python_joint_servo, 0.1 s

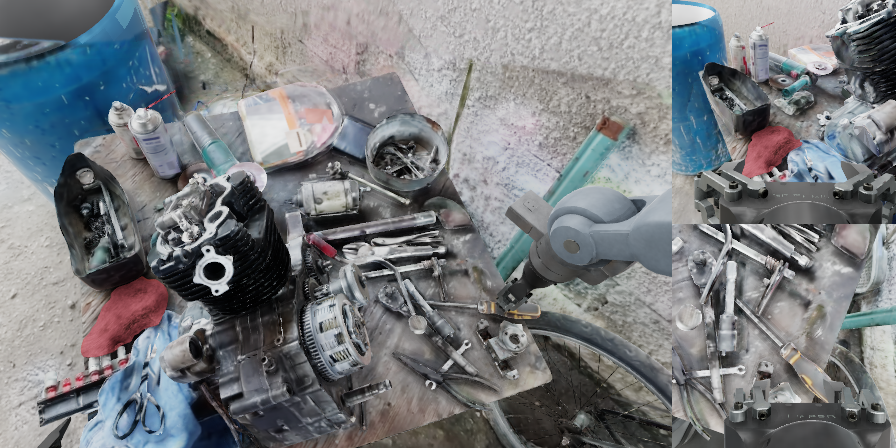R joints -91 -52 36 122 132 -37 12, 351 -286 114, 6 -2 -100, 44 -90 4, 58. L joints 131 -51 -110 -121 -52 34 52, 297 447 235, 74 -33 -59, -40 -92 2, 103. Camera 124 76 901, 48 -10 -87, -20 -98 0
right.servo_j([-1.581, -0.902, 0.634, 2.137, 2.306, -0.650, 0.211])
right.gripper.move(0.058)
left.servo_j([2.294, -0.882, -1.923, -2.120, -0.913, 0.596, 0.913])
left.gripper.move(0.103)

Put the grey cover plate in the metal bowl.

right.servo_j([-1.535, -0.909, 0.532, 2.219, 2.376, -0.585, 0.229])
right.gripper.move(0.059)
